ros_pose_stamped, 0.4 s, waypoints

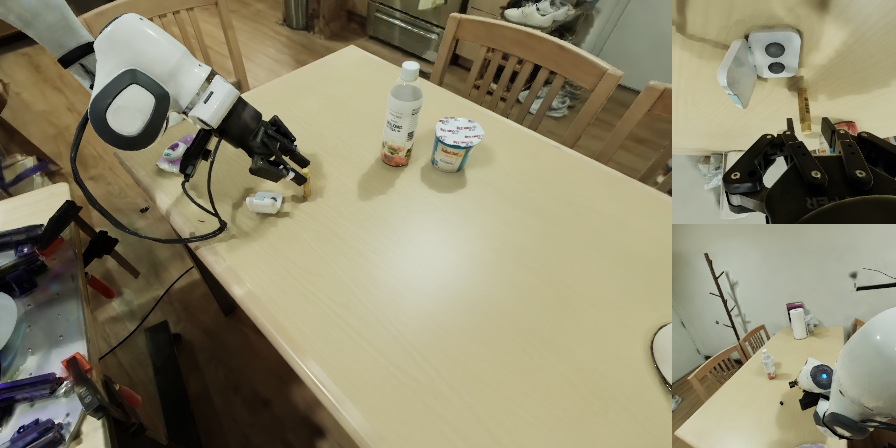R 548 36 62, 58 -41 -70, 59 81 1, 40. Camera 359 -421 516, 31 54 -78, 87 -50 0
pose: {position: {x: 0.5484, y: 0.0363, z: 0.0615}, orientation: {x: 0.287, y: 0.877, z: -0.115, w: 0.368}}
gripper: {position: 0.0400}

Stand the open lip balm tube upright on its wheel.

pose: {position: {x: 0.5455, y: 0.0381, z: 0.1260}, orientation: {x: 0.292, y: 0.913, z: -0.087, w: 0.273}}
gripper: {position: 0.0642}
